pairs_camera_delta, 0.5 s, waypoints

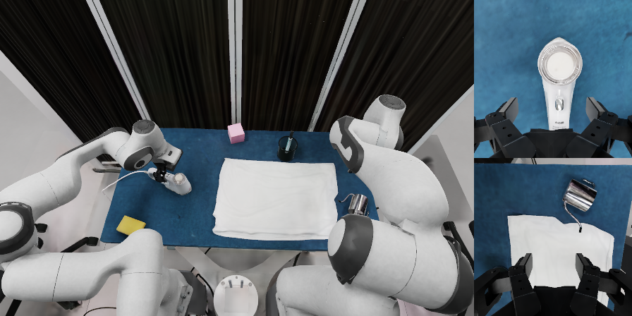R 423 18 1012, 1 52 85, -2 85 -52, 55. L -295 60 1180, 4 50 86, -34 82 -46, 85. Camera 1147, -1 -52 -85

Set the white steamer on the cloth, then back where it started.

R: position x=+0 y=+0 z=+0 grip=-1 | L: position x=-12 y=-33 z=-69 rotation rx=-1.3 ry=-1.7 rz=+0.9 grip=+1
